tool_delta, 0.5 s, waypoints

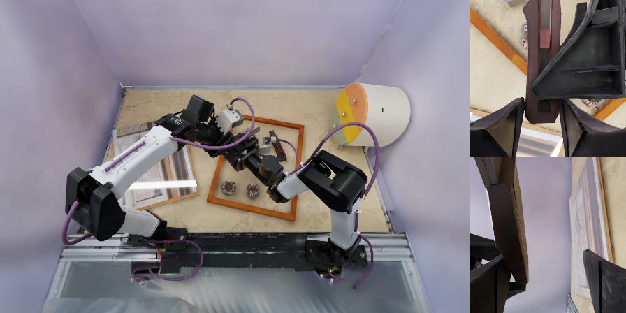R -26 715 426, -64 4 77, 7 100 1, 72. L -48 676 414, 54 77 34, 52 1 -85, 35. Camera 856, 0 88 48, 100 0 0

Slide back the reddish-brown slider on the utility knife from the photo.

R538483493505499505501 L500501501499500500465
